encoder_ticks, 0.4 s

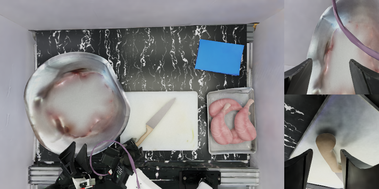R joints 66 122 96 -66 0 -58, 184 35 39, -3 -3 -100, 82 57 -4, 50. L joints 20 10 16 -20 54 71, 219 265 179, 82 -55 -15, -40 -37 -84, 65. Camera 455 0 852, -2 1 -100, 0 -100 -1
2800,3436,3137,1301,2043,1388,50,2274,2165,2228,1820,2658,2851,65

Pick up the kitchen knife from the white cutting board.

2798,3442,3157,1304,2047,1398,50,2274,2165,2228,1820,2658,2851,64
